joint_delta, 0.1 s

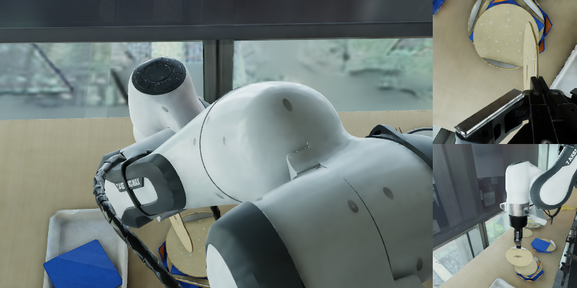R joints 22 29 4 -118 -5 149 2, 533 259 177, 0 0 -100, -46 89 0, 3. Camera -10 190 1211, 53 0 -85, -1 -100 0

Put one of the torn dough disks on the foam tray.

R504505501509500496505499
